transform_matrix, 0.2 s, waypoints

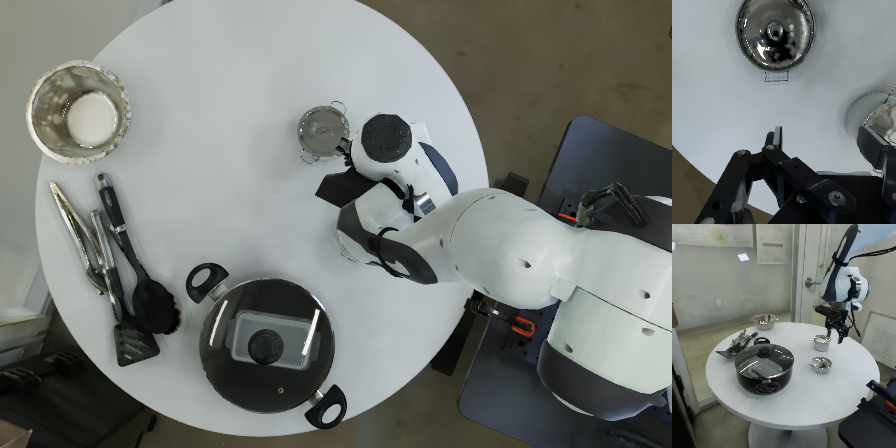R 499 -76 121, 3 1 -100, 99 -13 2, 74. Camera 486 94 1393, 3 -4 -100, -93 -38 -1
matrix: 0.125 0.992 0.025 0.499 0.992 -0.125 0.008 -0.076 0.011 0.024 -1.000 0.121; gripper: 0.074

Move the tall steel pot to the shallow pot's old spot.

matrix: 0.117 0.993 -0.004 0.561 0.993 -0.117 -0.002 -0.138 -0.002 -0.004 -1.000 0.125
